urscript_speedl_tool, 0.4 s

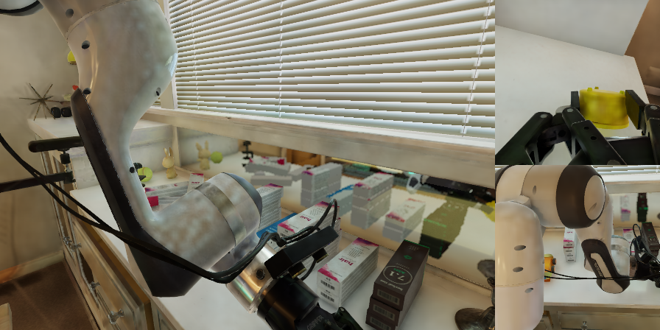R 145 339 213, 68 34 -65, -62 -21 -76, 49. Camera 388, -1 28 96, 100 2 0

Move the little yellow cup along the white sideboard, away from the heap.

speedl(in_tool([0.001, 0.000, 0.001, 0.00, -0.01, -0.01]), a=5)
rq_move(48)
